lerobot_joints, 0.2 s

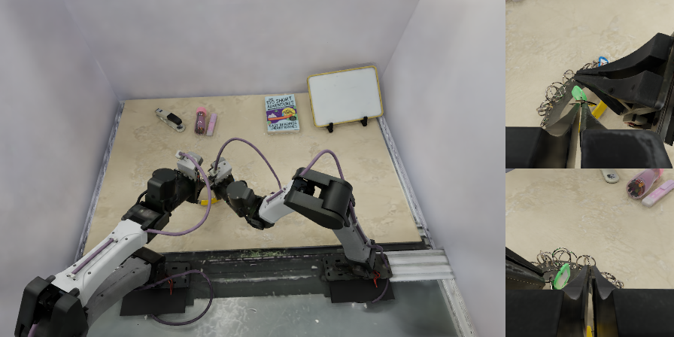R joints 64 122 54 61 26 2, 298 141 92, 78 61 -11, 62 -79 1, 2. L joints -26 49 21 0 4 -2, 258 166 125, 76 -45 -46, -48 -88 5, 2. Camera -149 13 879, 52 -2 -86, -4 -100 -1
{"right_j1.pos": 63.7, "right_j2.pos": 121.5, "right_j3.pos": 54.4, "right_j4.pos": 60.7, "right_j5.pos": 25.6, "right_j6.pos": 2.1, "right_grip.pos": 2, "left_j1.pos": -25.5, "left_j2.pos": 48.6, "left_j3.pos": 21.3, "left_j4.pos": 0.3, "left_j5.pos": 4.2, "left_j6.pos": -1.7, "left_grip.pos": 2}

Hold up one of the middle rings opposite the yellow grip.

{"right_j1.pos": 63.7, "right_j2.pos": 121.5, "right_j3.pos": 54.4, "right_j4.pos": 60.7, "right_j5.pos": 25.6, "right_j6.pos": 2.1, "right_grip.pos": 0, "left_j1.pos": -25.7, "left_j2.pos": 50.0, "left_j3.pos": 19.6, "left_j4.pos": 2.0, "left_j5.pos": 3.8, "left_j6.pos": -2.1, "left_grip.pos": 0}
